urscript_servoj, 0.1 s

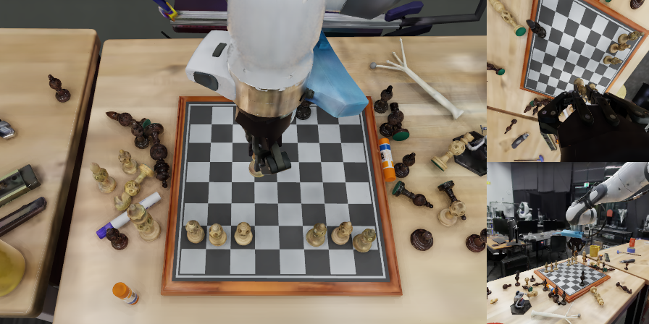R joints -8 7 0 -116 -1 125 62, 576 -84 143, 1 -2 -100, 94 35 0, 21. Camera 862 -104 693, -45 0 -89, 0 100 -1
servoj([-0.1339, 0.1165, -0.0045, -2.0229, -0.0121, 2.1751, 1.0859])
rq_move(191)

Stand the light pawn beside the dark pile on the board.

servoj([-0.1089, 0.2493, 0.0127, -1.8684, 0.0081, 2.1363, 1.1423])
rq_move(254)
